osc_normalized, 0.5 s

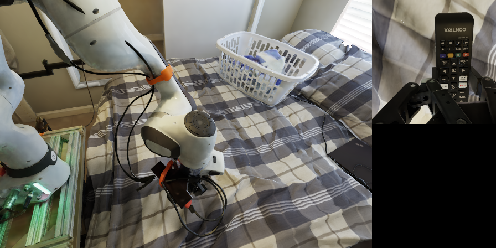R 458 -200 158, -1 8 -100, -38 92 8, 43. Camera 333 -471 779, 25 65 -72, 95 -32 4

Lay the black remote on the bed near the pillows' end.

[0.012, -0.319, -0.103, 0.013, -0.011, -0.312, 0.92]
